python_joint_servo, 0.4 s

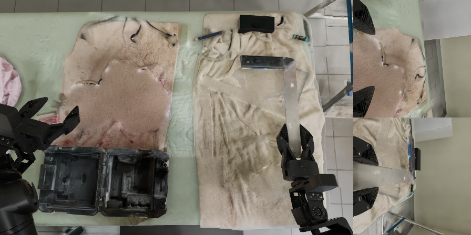R joints 22 -36 20 -87 -33 -25 -17, 406 -345 73, 95 -5 -30, -6 -100 0, 41. L joints 7 8 20 -115 -13 48 -43, 477 340 143, 77 -23 -60, -27 -96 2, 92. Camera 302 -2 853, 17 2 -98, 0 -100 -2
right.servo_j([0.388, -0.623, 0.352, -1.515, -0.570, -0.436, -0.296])
right.gripper.move(0.041)
left.servo_j([0.126, 0.133, 0.347, -2.013, -0.220, 0.832, -0.755])
left.gripper.move(0.092)

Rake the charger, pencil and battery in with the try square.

right.servo_j([0.209, -0.549, 0.320, -1.419, -0.564, -0.315, -0.219])
right.gripper.move(0.000)
